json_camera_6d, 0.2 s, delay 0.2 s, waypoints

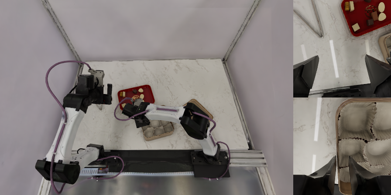R -25 161 973, -4 19 98, 96 -25 8, 23. L -233 0 847, 12 -20 97, 99 9 -10, 87. Camera 974, -3 -51 -86
{"right": {"position": [-0.025, 0.161, 0.973], "rotation": [-0.264, -0.949, 0.170, 0.964, -0.253, 0.085], "gripper": 0.023}, "left": {"position": [-0.233, 0.000, 0.847], "rotation": [0.073, -0.976, -0.205, 0.991, 0.095, -0.099], "gripper": 0.087}}

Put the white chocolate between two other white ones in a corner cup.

{"right": {"position": [-0.030, 0.147, 0.946], "rotation": [-0.259, -0.949, 0.178, 0.964, -0.243, 0.110], "gripper": 0.023}, "left": {"position": [-0.228, -0.001, 0.853], "rotation": [0.074, -0.977, -0.199, 0.991, 0.094, -0.090], "gripper": 0.087}}
